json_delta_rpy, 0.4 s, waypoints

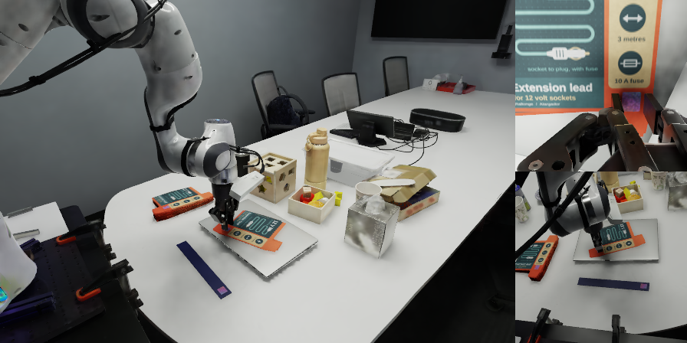R 554 23 51, 2 0 -100, -94 -33 -2, 27. Camera 123 -661 629, 57 69 -44, 77 -64 -2

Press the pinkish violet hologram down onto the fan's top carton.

{"arm": {"position": {"x": 1.4, "y": -0.3, "z": 11.0}, "rotation": {"roll": -0.5, "pitch": -0.1, "yaw": 0.0}, "grip": 0.04}}
